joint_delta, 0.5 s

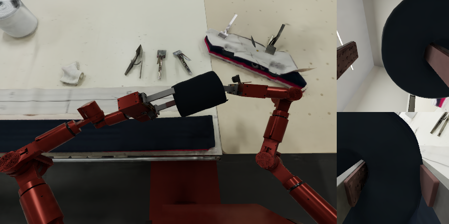R joints 146 -109 -53 -62 46 104 -16, 494 -25 224, 13 99 -8, 47 -13 -87, 46. L joints 15 45 3 -95 143 37 -137, 429 119 271, 25 -93 27, -1 -28 -96, 80. Camera 234 136 716, 30 0 -95, 1 -100 0

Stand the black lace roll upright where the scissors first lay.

R503503503497502498500461 L497463516489506527495499
